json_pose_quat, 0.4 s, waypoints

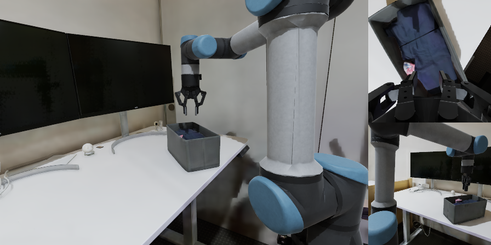R 506 -194 216, 0 0 -100, -89 -46 0, 36. Camera 47 555 366, 54 -81 -22, -84 -55 -3
{"arm": {"position": [0.506, -0.194, 0.216], "rotation": [0.001, -0.855, 0.519, 0.001], "gripper": 0.036}}

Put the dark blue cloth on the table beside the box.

{"arm": {"position": [0.492, -0.180, 0.104], "rotation": [0.001, -0.824, 0.567, 0.000]}}
